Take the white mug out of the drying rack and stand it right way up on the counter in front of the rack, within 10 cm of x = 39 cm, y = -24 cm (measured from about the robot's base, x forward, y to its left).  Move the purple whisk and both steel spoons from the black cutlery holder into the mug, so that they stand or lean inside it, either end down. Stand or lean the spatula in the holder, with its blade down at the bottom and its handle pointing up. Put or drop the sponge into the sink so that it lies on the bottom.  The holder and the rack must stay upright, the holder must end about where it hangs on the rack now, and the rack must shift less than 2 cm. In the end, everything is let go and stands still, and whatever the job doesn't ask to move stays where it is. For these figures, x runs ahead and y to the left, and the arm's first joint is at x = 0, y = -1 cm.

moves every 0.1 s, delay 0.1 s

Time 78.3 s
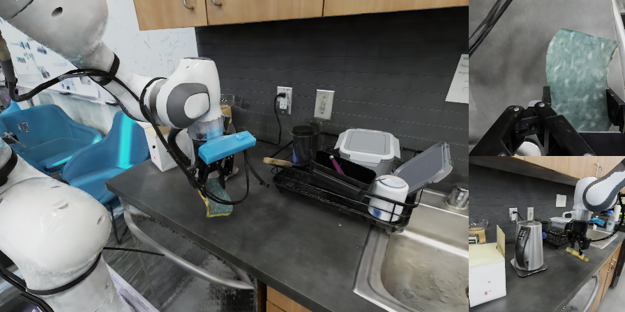C528 R480605390501600500419500442058e421479306

R544498480502503500490
R538498484
R540499484500502499490
R542500483500503499490
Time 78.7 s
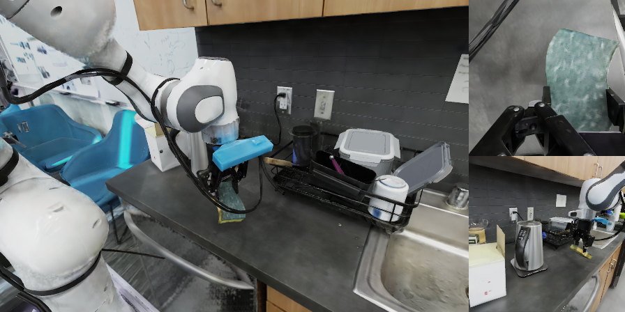C528 R489605383501600501416501446058e422479305

R548501481500503499490
R541502485
R544502483499502500490
R545502482499503500490
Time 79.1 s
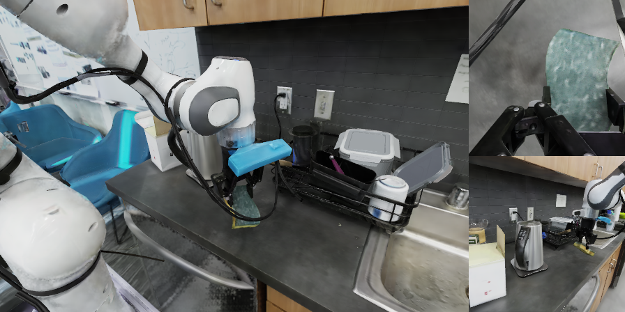C528 R499605377501600502414502450057e423478307

R550502479499504499490
R543502483
R544503482499502499490
R545503481499502500490
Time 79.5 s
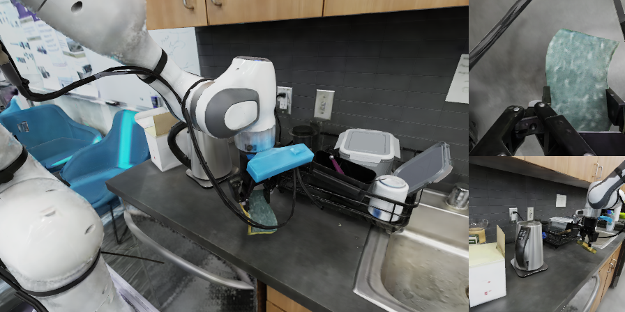C528 R509605372501600502411502454057e427478310

R550503478499503500490
R543502482
R544503482500503500490
R545503483501504500490
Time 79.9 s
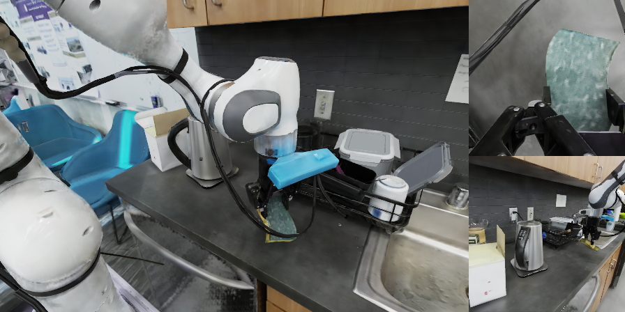C528 R520605365502600501409502458057e431478313

R549503481501504500490
R542503484500503500490
R544503483500503500490
R545503482500504500490
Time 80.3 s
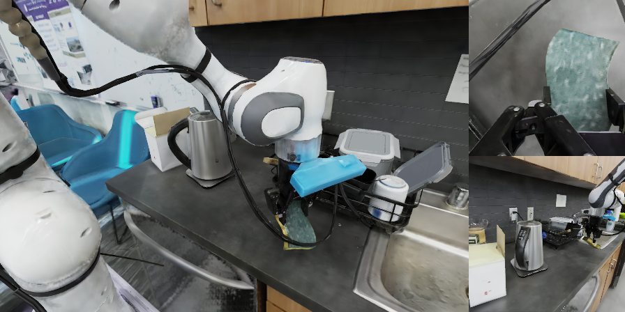C528 R530605359502600501407503462057e435478317

R550503479500504500490
R543503482
R544503481500503501490
R545503481500503501490
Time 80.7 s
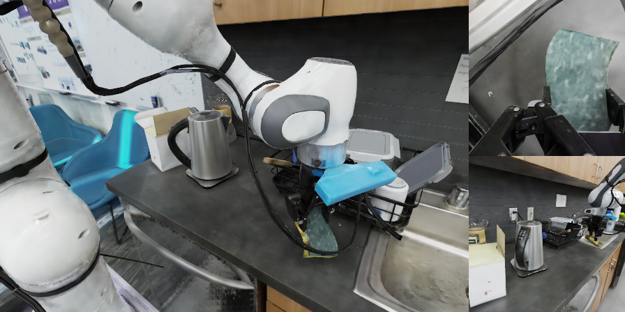C528 R540605353503600502406503467057e441479322

R549502478500504501490
R541502481499503501490
R542502480499503501490
R543502481499503502490
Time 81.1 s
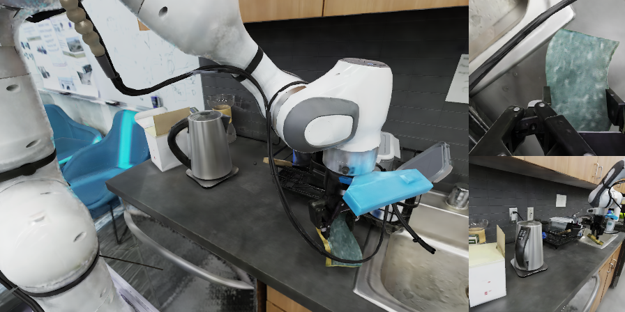C528 R551605347504600502404504472057e447481327

R548502478500503502490
R541502482
R544504483500503501490
R546506485500503502490
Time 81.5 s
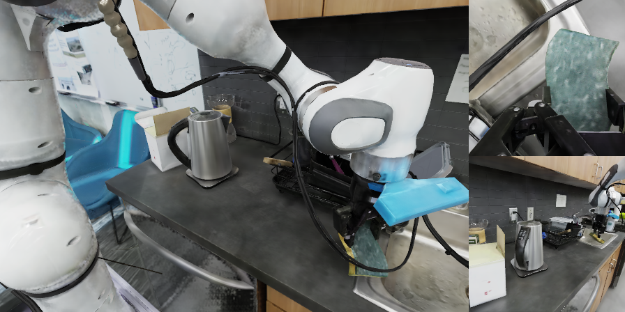C528 R561605341504600502403504476057e454485332

R551507486500504502490
R543507489
R546510495501502502490
R548514500501502502490
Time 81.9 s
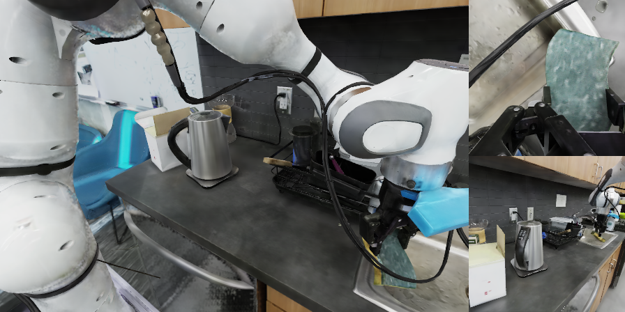C528 R572606336503600501402503482057e462489336

R554515503502502502490
R546514503
R547517507502501502490
R545518510503501503490
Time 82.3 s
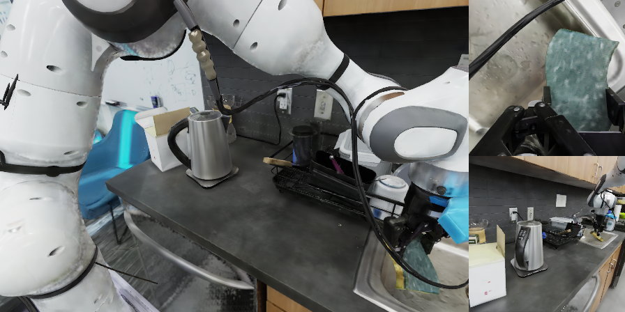C528 R583609335503600502401503486057e471496339

R544518513503501503490
R541517512503501502490
R534515510
R529513510502501502490
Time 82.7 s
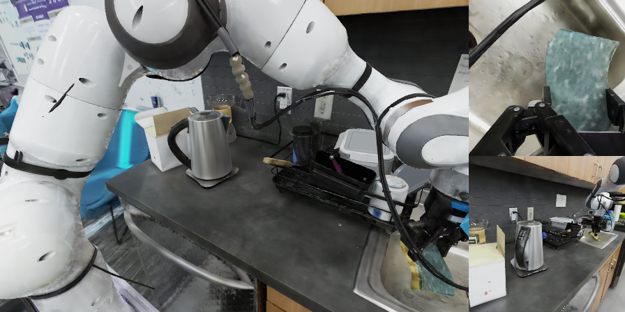C528 R592613337501600504401502488057e480504341

R525510510502501502490
R522508510502501502490
R520508510
R518508509502501501490
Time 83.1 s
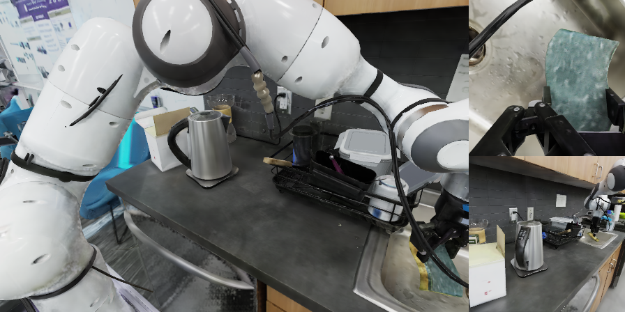C528 R598615338500600504401501489057e484510341

R517508509503501501490
R516508509503501501490
R515507508503501501490
R512506508502501501520
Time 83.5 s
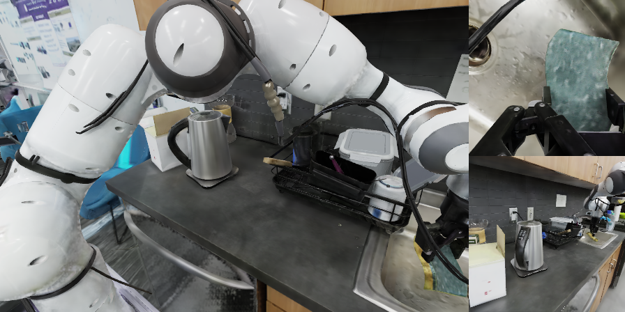C528 R601617339500600505401501490057e487513341

R509505508502500501520
R507504508502500501520
R505504508502500501513
R505504507
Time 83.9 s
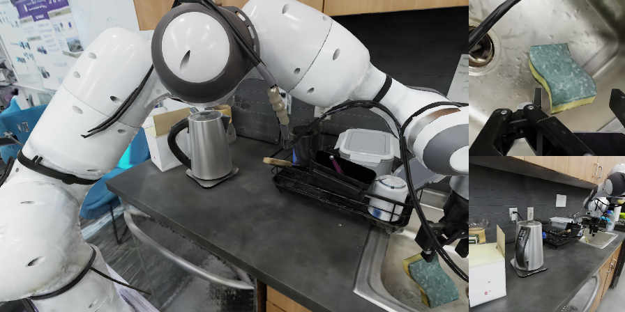C528 R602617339500600505400501491075e488515340

R504504507
R504504505
R503503503
R502502501
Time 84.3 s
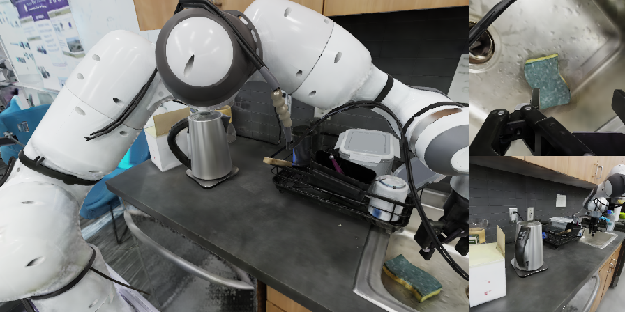C528 R603618340499600507400500491077e489516340

hold
hold
hold
hold
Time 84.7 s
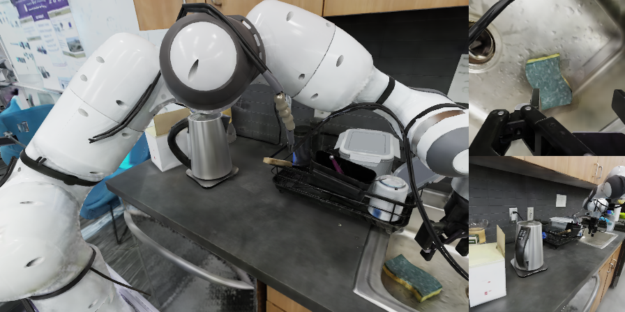C528 R604618340499600507400500491077e490517340

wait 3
R497485505503494501500
R496471509506488501500
R494454514510482502500
R493441516513479502500
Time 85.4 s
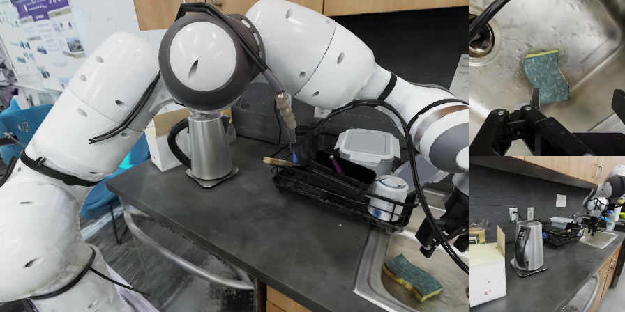C528 R603615342497600509401499485077e489516339

R492436519515477502500
R491437521515476502500
R489447528515475501500
R488456535514475501500
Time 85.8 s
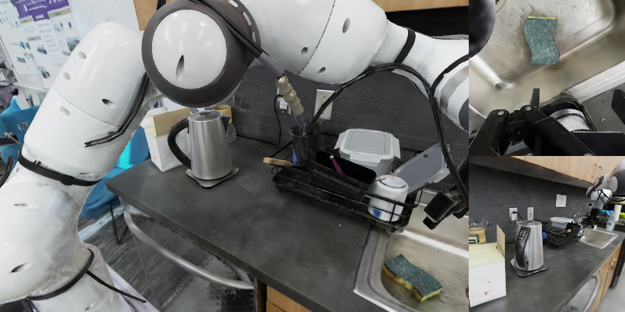C528 R601597348491597522407500463077e488513334

R487471538512477501500
R488481536510481501500
R490489530508485501500
R493494524506488501500
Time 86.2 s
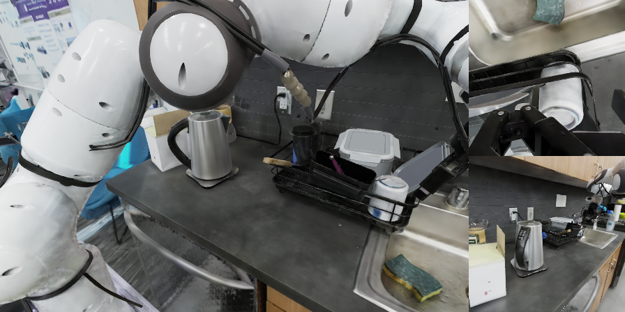C528 R597586358484594532417505444077e489512332

R496498516505491501500
R499500512504493500500
R500501510503494500500
R500501509503495500500
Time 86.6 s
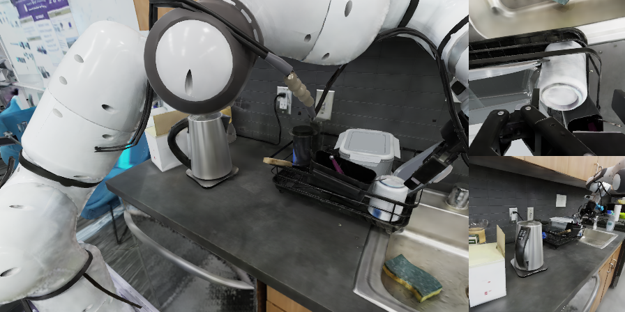C528 R594584364480592535422507438077e489513332

R499501509502495500500
R499501509502495500500
R499501509502495500500
R500502508502496500500
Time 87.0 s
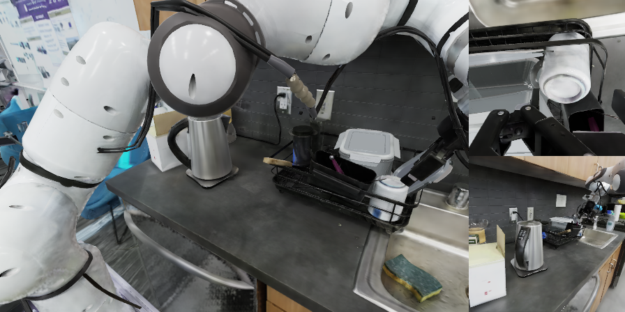C528 R593583367479591536425508434077e489514332

R501503506501497500500
R502504503
R503504501
R503504500
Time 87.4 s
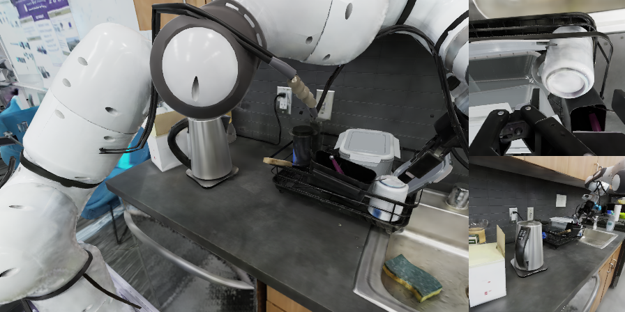C528 R593582368478590537427509433077e490514332

R503505500
R502504500
R501503501
hold
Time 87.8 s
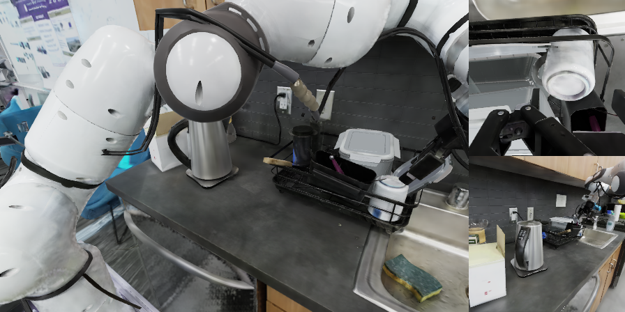C528 R593583368477590537427509432077e490515332

hold
hold
hold
hold
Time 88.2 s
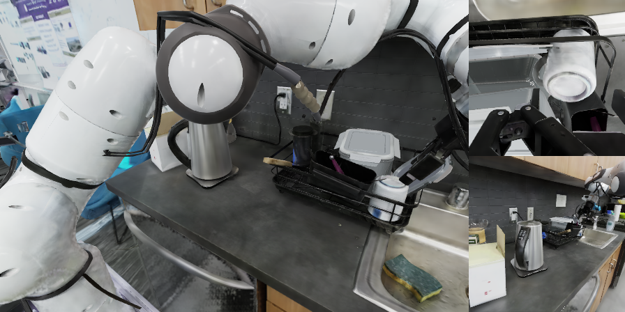C528 R594584369477590537427509432077e491516332

hold
R498510504498500503500
R496521508495499506500
R496526510494500507500
R498529511493500506500
R500527508493501503500
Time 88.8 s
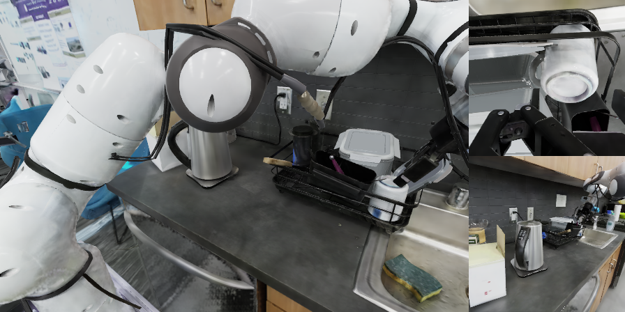C528 R592587371472589535428505431077e493519333

R499522505494501501500
R500513501495501500500
R501511500495501499500
R501510499495502498500
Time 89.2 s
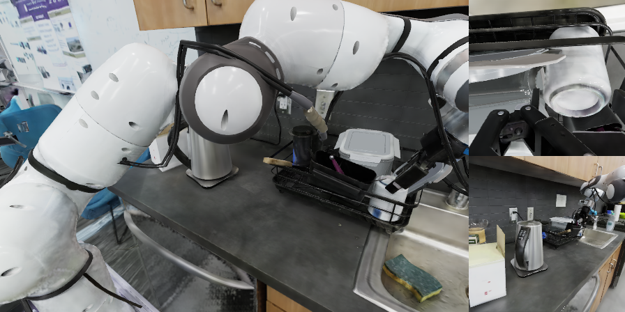C528 R590593374469589534429501430077e494523335

R500512499495502498500
R500511499496502499500
R498512499496502499500
R498512499496502499500
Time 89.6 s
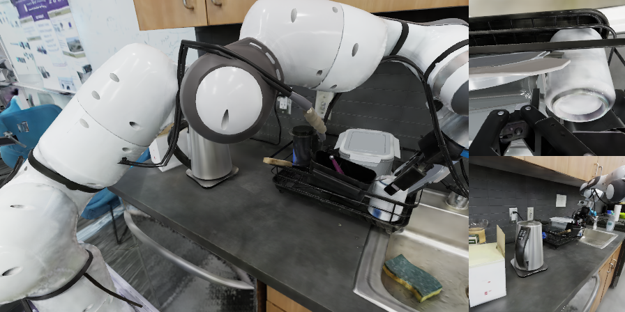C528 R590595374469589533429501430077e494523335

R498513500496502498500
R498512500496502498500
R498509500496501498500
R498506499497501498500
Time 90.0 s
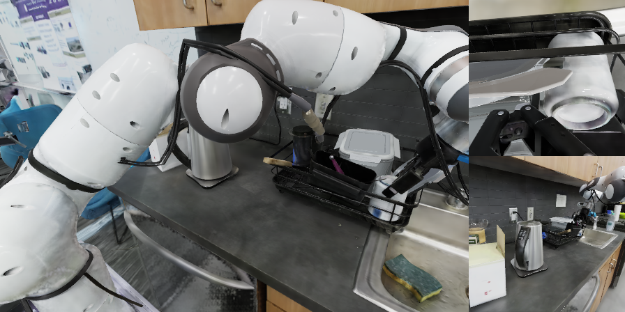C528 R590598375469589533428501430077e494523336

R498504498497501498460
R499503498497501498460
R499503499497501498460
R499503499497501498460
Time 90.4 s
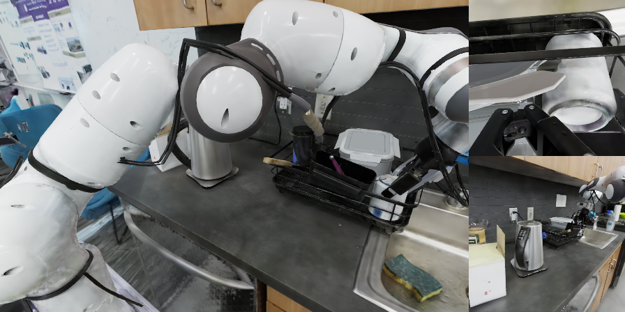C528 R590598375469589533428500430072e494523336

R499503499497501499460
R498503499498501499460
R498503498
R498503498
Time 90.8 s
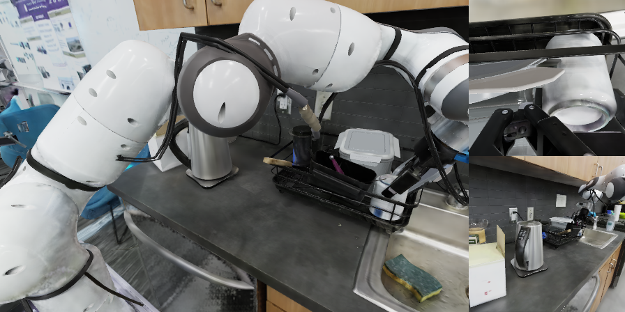C528 R590598375471590531428501430072e493521337

R498503498
R498503498
R498503498
R498503498
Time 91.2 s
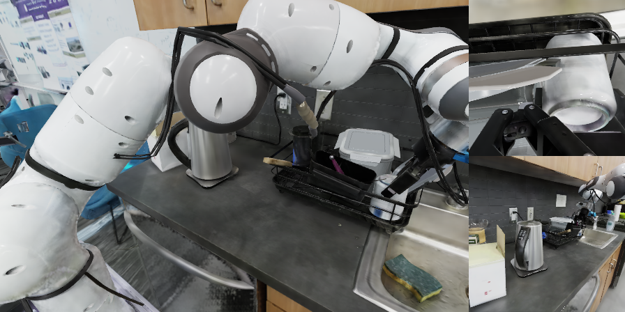C528 R590598375472591531427501431072e493520337

R498503498
R498503498
R498503498
R498503498
R498503498
R498503498
R501492496499503501490
R503482494499506501490
R505469491500506501490
R507455489500505501490
R507439488501503500490
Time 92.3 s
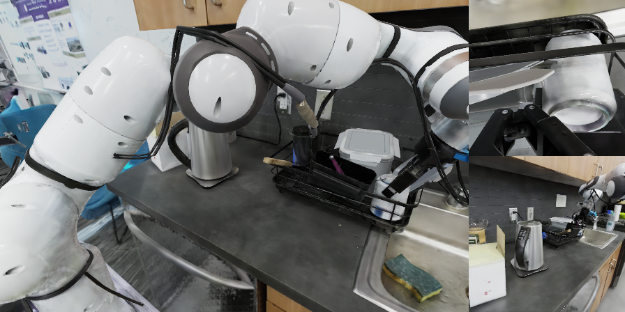C528 R591597374472591531424499435072e492520336

R507429488
R503429476499500498490
R499433466496499496490
R494448458494498495490
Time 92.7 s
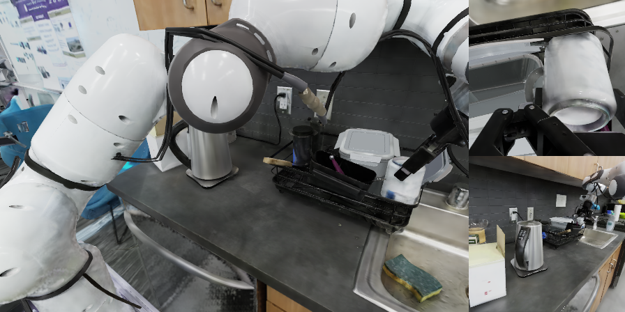C528 R592581369475592531423500437072e492518333

R489460452491497493490
R484470450491497493490
R484479463494496494490
R476484468493496493490
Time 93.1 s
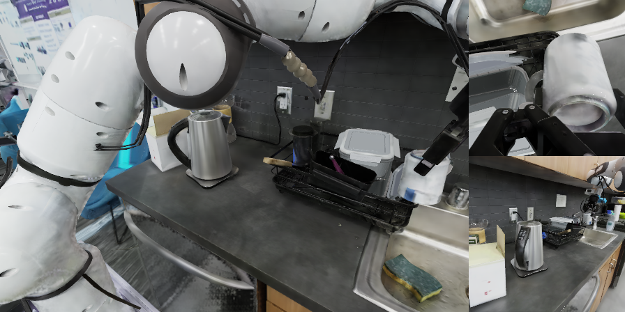C528 R592572356481596522423499436072e486509331

R469488470491495490490
R464490471490495489490
R453492478489495488490
R446495484490495488490
